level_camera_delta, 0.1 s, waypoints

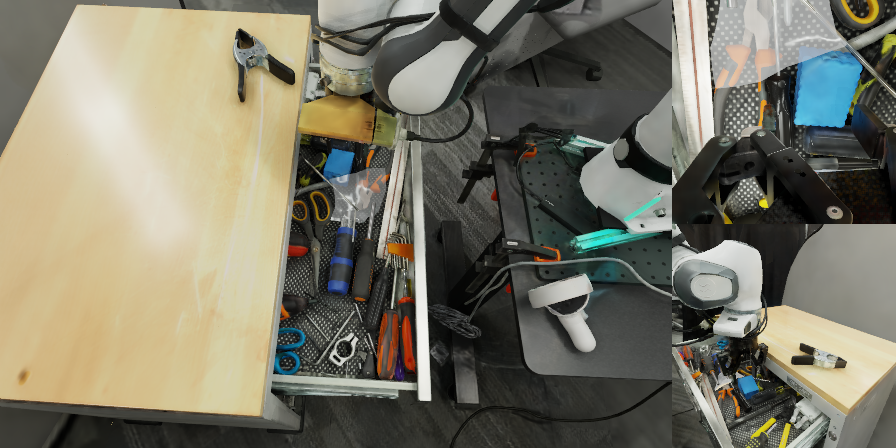R 26 614 458, 1 100 -1, -99 1 16, 56. Camera 559, 1 89 45, 100 -1 0

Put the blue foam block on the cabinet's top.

R486515496501503501501
